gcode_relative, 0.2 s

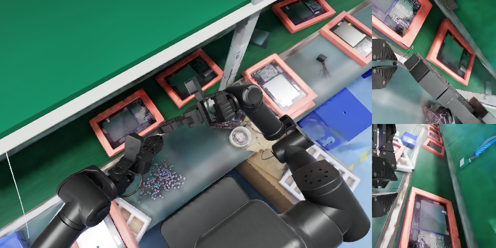R 446 -29 200, 33 79 -51, 38 -61 -70, 21. L 423 6 172, 37 -60 -71, -85 -52 0, 8. Camera 207 20 924, 26 -18 -95, -56 -83 0

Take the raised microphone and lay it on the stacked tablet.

T1 G91 G1 X0.2 Y-0.4 Z0.0 A0.0 B0.0 C0.0 S19.9
T2 G91 G1 X0.2 Y1.7 Z-2.2 A0.3 B0.1 C0.1 S0.9
